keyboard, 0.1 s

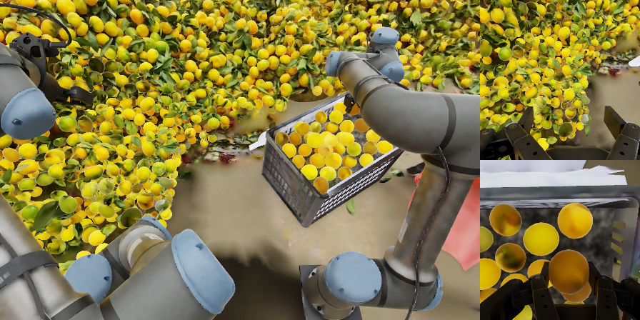R 469 804 818, 1 100 -1, 85 0 53, 49. L -415 523 523, 1 88 47, 100 -2 2, 87. Camera 1125, 2 82 57, 100 -2 0

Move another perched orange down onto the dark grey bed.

R> d3 f5 w1 x20
